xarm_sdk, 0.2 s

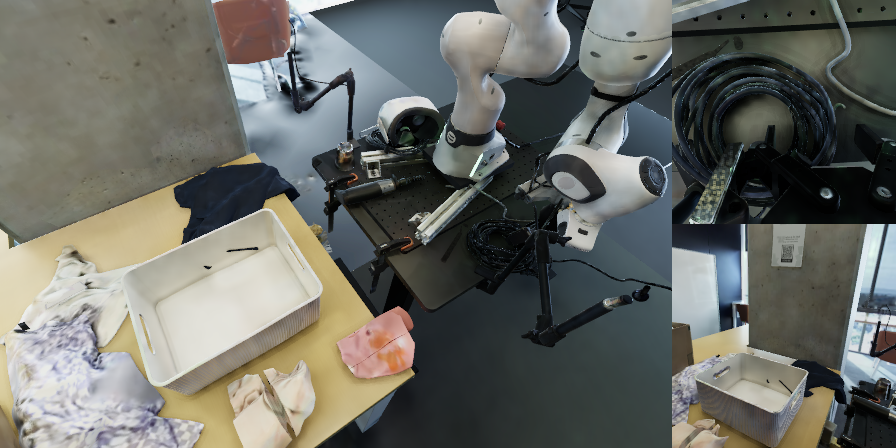R 1 265 127, 0 -35 -94, -100 -1 0, 82. Camera 669 495 868, -28 -53 -80, -88 47 0
arm.set_servo_cartesian([0.6, 264.8, 127.2, 179.8, -20.3, -89.1])
arm.set_gripper_position(793)

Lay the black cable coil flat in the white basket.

arm.set_servo_cartesian([0.6, 265.0, 127.0, 179.8, -20.3, -89.1])
arm.set_gripper_position(790)
